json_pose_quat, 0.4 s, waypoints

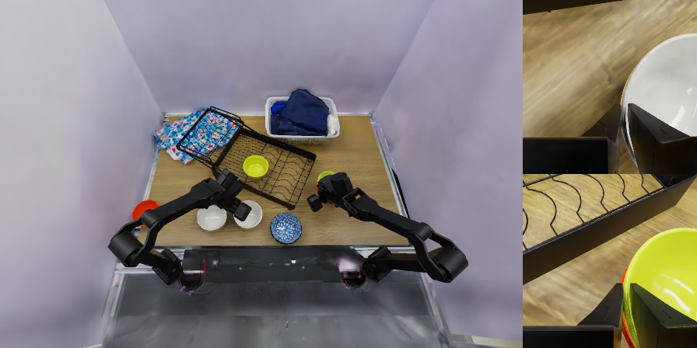R 308 -207 84, 64 27 -72, 50 -86 13, 4. L 243 141 70, 19 -35 -92, -62 -77 17, 3. Camera -122 50 957, 50 -1 -87, -1 -100 1
{"right": {"position": [0.308, -0.207, 0.084], "rotation": [0.040, -0.888, -0.263, -0.374], "gripper": 0.004}, "left": {"position": [0.243, 0.141, 0.070], "rotation": [0.140, 0.929, -0.309, 0.147], "gripper": 0.003}}

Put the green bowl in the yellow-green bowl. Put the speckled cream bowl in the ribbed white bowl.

{"right": {"position": [0.309, -0.201, 0.145], "rotation": [0.040, -0.886, -0.267, -0.378], "gripper": 0.000}, "left": {"position": [0.242, 0.172, 0.130], "rotation": [0.134, 0.940, -0.276, 0.151], "gripper": 0.000}}
